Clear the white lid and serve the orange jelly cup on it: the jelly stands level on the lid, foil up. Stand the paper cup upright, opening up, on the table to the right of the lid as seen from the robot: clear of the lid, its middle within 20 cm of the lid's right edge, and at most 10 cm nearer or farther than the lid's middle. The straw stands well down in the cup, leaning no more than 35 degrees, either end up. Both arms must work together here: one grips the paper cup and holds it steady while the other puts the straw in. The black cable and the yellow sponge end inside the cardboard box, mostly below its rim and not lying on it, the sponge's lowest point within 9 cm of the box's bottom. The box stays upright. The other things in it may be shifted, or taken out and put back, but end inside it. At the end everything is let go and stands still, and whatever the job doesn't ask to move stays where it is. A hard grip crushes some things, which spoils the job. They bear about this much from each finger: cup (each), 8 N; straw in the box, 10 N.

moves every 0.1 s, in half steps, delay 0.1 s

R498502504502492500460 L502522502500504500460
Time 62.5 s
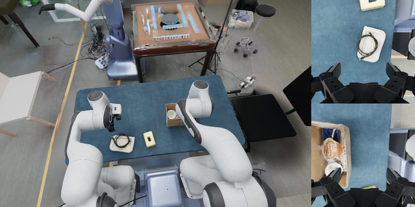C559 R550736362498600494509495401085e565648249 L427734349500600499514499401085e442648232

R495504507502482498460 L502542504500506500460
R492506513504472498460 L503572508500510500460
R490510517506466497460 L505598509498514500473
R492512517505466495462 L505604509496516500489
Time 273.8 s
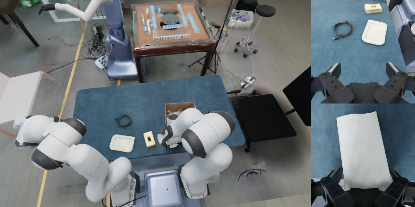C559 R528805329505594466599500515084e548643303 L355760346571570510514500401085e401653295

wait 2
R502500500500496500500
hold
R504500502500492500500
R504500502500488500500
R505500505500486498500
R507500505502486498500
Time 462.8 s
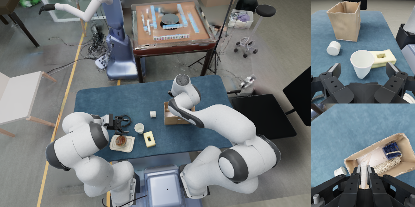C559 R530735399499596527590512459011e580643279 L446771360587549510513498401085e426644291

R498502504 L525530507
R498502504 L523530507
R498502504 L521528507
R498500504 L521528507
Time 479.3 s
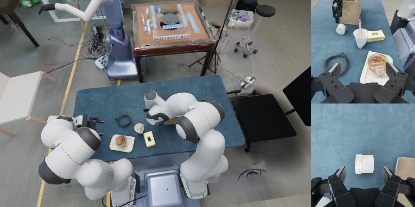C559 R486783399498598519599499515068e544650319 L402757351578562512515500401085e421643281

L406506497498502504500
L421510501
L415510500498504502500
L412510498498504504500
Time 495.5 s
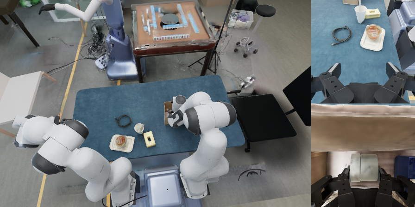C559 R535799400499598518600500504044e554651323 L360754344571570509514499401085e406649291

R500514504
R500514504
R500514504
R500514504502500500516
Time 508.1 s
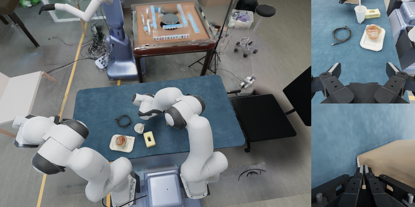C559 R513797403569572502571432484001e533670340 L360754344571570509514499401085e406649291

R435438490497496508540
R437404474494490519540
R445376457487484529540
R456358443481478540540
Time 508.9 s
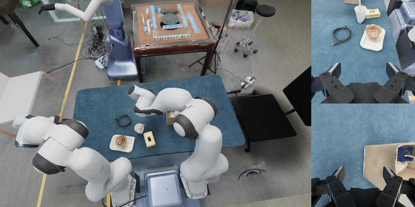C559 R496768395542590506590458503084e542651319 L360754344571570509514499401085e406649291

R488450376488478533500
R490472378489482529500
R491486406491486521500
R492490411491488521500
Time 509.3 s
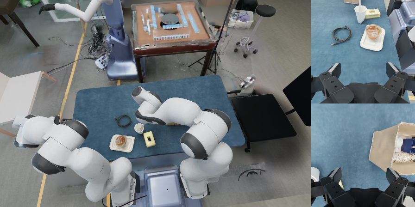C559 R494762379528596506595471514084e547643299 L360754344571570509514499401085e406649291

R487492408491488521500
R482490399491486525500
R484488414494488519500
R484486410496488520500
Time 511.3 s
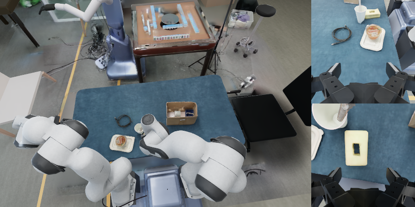C559 R487774340502600503595497532084e553641272 L360754344571570509514499401085e406649291

R476526477493504505500
R476524477494504503500
R478518479494502503500
R480512484494502503500
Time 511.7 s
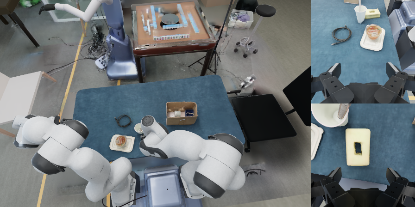C559 R486777338502600502595498531084e552641274 L360754344571570509514499401085e406649291

R483508488494502503500
R483506490496502504500
R483506490496502504500
R483504490496502504500
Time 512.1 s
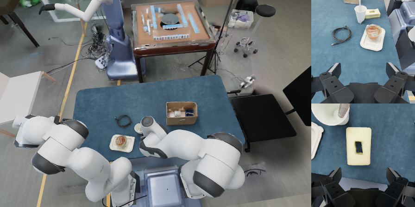C559 R486778338502600502595498531084e552641275 L360754344571570509514499401085e406649291

R485504490496502504500
R489500495
R492498499
R496498502
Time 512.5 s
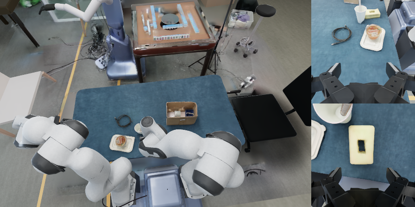C559 R484778336500600500595500530084e551641276 L360754344571570509514499401085e406649291

hold
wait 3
R502514500
R500530500
R498556502
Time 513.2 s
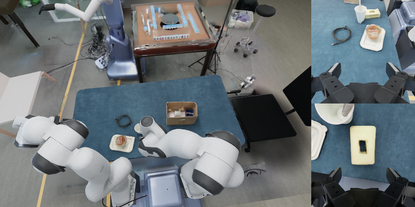C559 R484779337500600500595500530084e550641279 L360754344571570509514499401085e406649291

R498580502
R504590504
R504592504
R504584502
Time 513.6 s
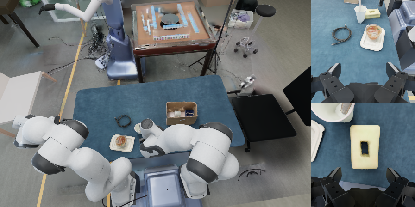C559 R483789337500600501595500530084e546642289 L360754344571570509514499401085e406649291

R502574502
R500564504
R499556508
R499538510
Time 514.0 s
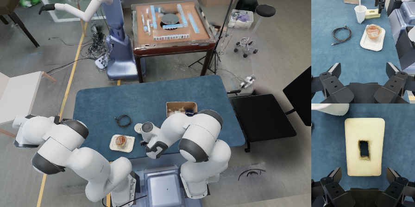C559 R483799336500600500595500530084e541645303 L360754344571570509514499401085e406649291

R497522508
R495508505
R497498506
R499496506504498498477
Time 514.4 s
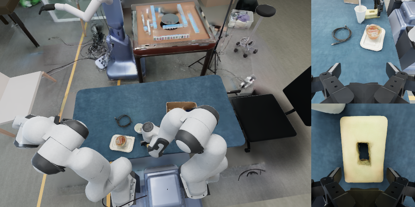C559 R483803336500600498596501529084e540647309 L360754344571570509514499401085e406649291

R502496504504498498477
R504498504502498498479
R504498502502498498493
R504498502
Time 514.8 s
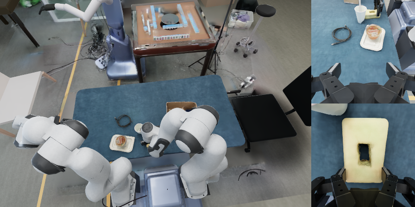C559 R483802337500600499595500530061e540647309 L360754344571570509514499401085e406649291

R504498502
R504498500
R504498500
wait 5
R512488497
R521476494
R533456492498502500500
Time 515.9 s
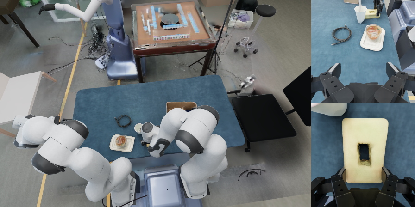C559 R483802337500600500595500530061e541646306 L360754344571570509514499401085e406649291

R545440491498506502500
R556408501496516504500
R567384510495526505500
R566364520495536507500
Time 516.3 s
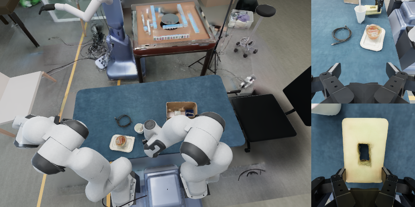C559 R489792336499600494598502522061e546643291 L360754344571570509514499401085e406649291

R560354525495542509500
R547364530495546511500
R534380534490548515500
R522400539488550517500
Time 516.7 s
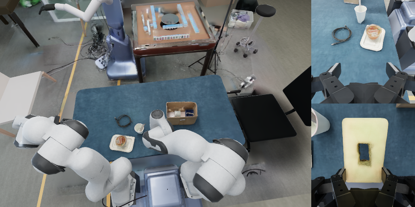C559 R497771342495600493600505500061e554642268 L360754344571570509514499401085e406649291

R511412546484552516500
R504418553482554518500
R499418558480554518500
R497420558480552518500
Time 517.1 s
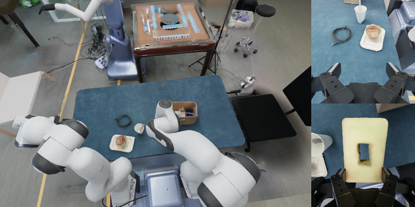C559 R501758349488599490596509473061e558644260 L360754344571570509514499401085e406649291

R497420558482552520500
R499430556482552520500
R501440557482552520500
R506454555482552520500
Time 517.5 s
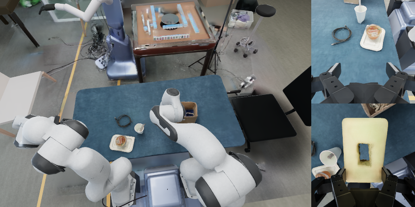C559 R504746358480597488585511448061e557643261 L360754344571570509514499401085e406649291

R508466555482552520500
R512482556482552520500
R513494558482552520500
R515502560480552520500
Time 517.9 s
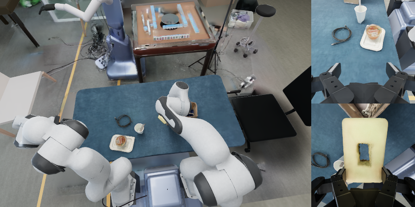C559 R509741365471595489567512427061e557643263 L360754344571570509514499401085e406649291

R517506562480550520500
R516508566481552522500
R516508568481552522500
R518508571483552522500
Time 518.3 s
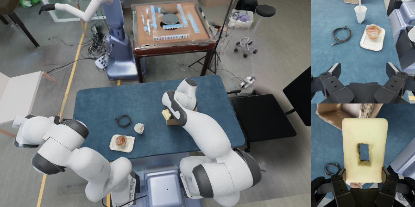C559 R515741372463592490545509411061e556642267 L360754344571570509514499401085e406649291

R520510573484552520500
R521510575486552520500
R521510577486554518500
R521516577490546517500
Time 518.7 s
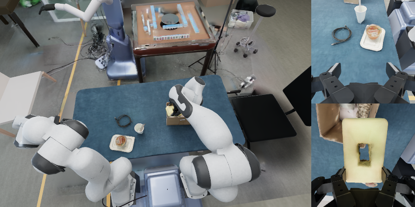C559 R521742379455589494520503402061e556641272 L360754344571570509514499401085e406649291

R518520573492536515500
R514522566494528513500
R507520557494522513500
R504520553497516512500
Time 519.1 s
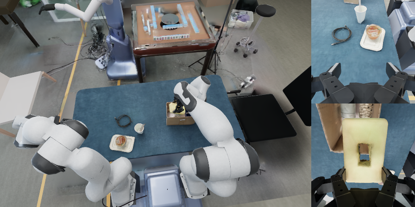C559 R526744386452588497505500400061e557640277 L360754344571570509514499401085e406649291

R501520546499510510500
R499518544501506510500
R497518542501506510500
R499518540503504508500
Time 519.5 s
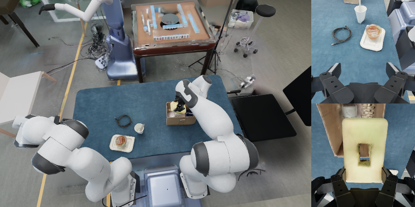C559 R527745389452588497503498400061e557640281 L360754344571570509514499401085e406649291

R499520540503504508500
R500518538503502508500
R496516534503502508500
R495514530503502508500
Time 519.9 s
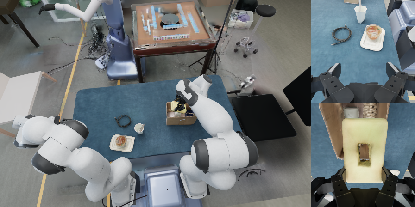C559 R528746390452587497501498400061e558640283 L360754344571570509514499401085e406649291

R495512528505502509500
R493510525505500509500
R493510525505500509500
R493510521503500508500
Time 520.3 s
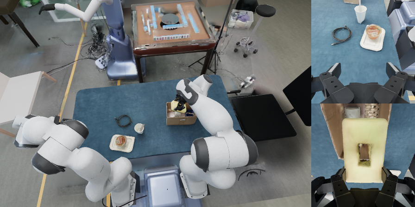C559 R528747392450587499501499400061e558640285 L360754344571570509514499401085e406649291

R496508518
R497506510
R495500505
R494498499
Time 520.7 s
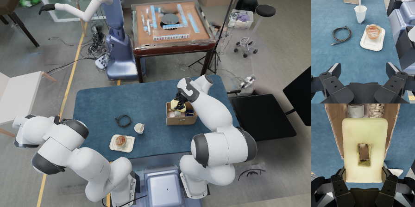C559 R528749394448585499501499400061e558640288 L360754344571570509514499401085e406649291

R496494498
R498496496
R501496494
R503496494
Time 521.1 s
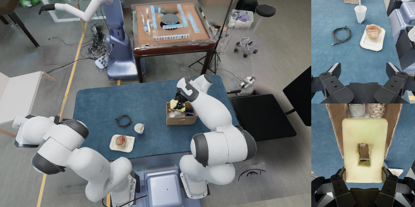C559 R527748395448585499501500400061e558640289 L360754344571570509514499401085e406649291

R503496494
R503496494
R501496494
R501498494
R501498494
R501500494
R501502494
R501502494
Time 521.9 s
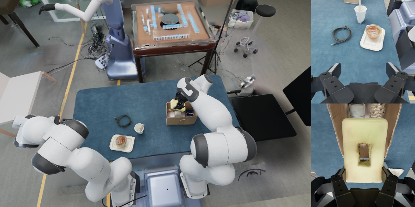C559 R528748394448585499501500400061e558640288 L360754344571570509514499401085e406649291

hold
hold
hold
hold
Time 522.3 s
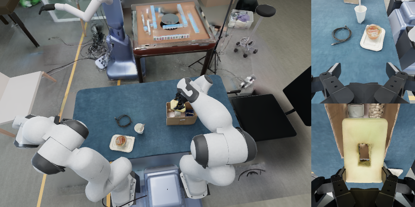C559 R528748394448585499501500400061e558640288 L360754344571570509514499401085e406649291

hold
R500514500
R500530500
R502554500
R502574500
R498586504
R495588505
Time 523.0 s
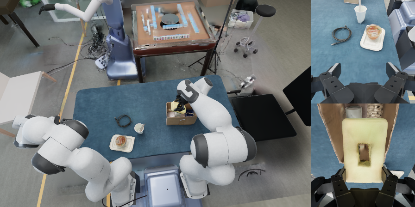C559 R529754392448586500499500400061e558640289 L360754344571570509514499401085e406649291

R493568509
R493558511
R490550513
R490546513
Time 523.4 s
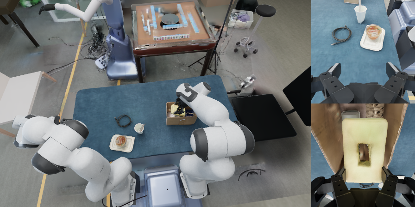C559 R529763392448586499499499400061e558641295 L360754344571570509514499401085e406649291

R491540511
R493538511
R493536511
R493536511
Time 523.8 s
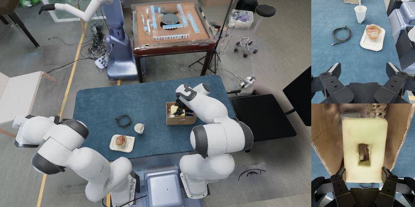C559 R529766392448586499499499400061e558641298 L360754344571570509514499401085e406649291

R493536509
R491536509
R491532509
R491526509
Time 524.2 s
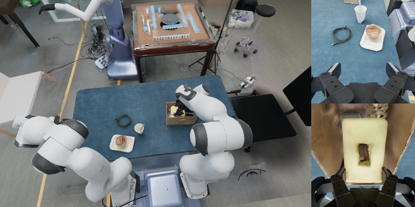C559 R529769392448586499499499400061e559642300 L360754344571570509514499401085e406649291

R493522509
R493518509
R493516509
R493514509502496500515
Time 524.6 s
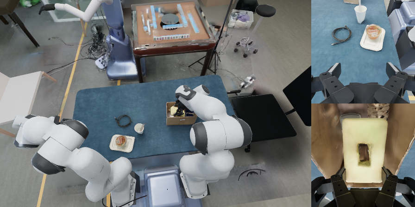C559 R529770392448586499500499400061e559642301 L360754344571570509514499401085e406649291

R495510507500498500515
R497506508500500500514
R499500508
R500498504
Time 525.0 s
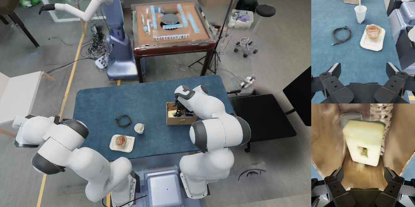C559 R528772393448586499501500400076e558642303 L360754344571570509514499401085e406649291

hold
hold
hold
hold
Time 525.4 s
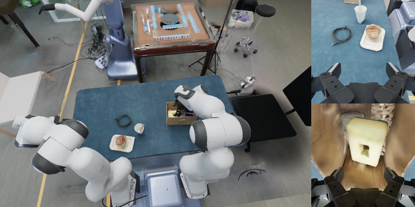C559 R528772393448586499501500400076e559642302 L360754344571570509514499401085e406649291

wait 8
R506484499
R508468499
R512436497
R515408496
R501376492
R489358487497498494500
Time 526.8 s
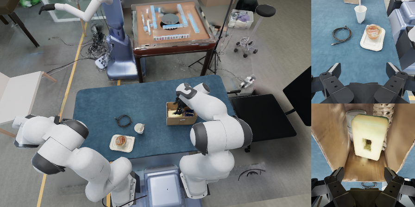C559 R528762395446584501499501400076e558641297 L360754344571570509514499401085e406649291

R461388485496500485463
R439428485497502477463
R419468485495502473466
R437498485493500477480
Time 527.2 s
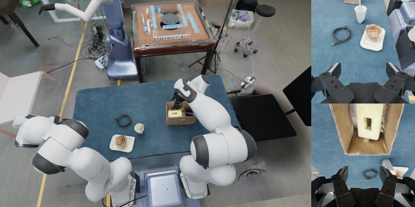C559 R519746395450587502497501400046e557640287 L360754344571570509514499401085e406649291

R440512495495502475494
R443516503495504473500
R432516510497506471500
R442516511497504475500
